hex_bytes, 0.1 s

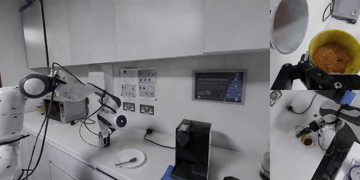R -222 397 1054, -41 34 84, -33 -92 22, 84. Camera 554, 0 13 99, 100 2 0

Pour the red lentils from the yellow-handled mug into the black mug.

80A8067F37CB7E37C8809
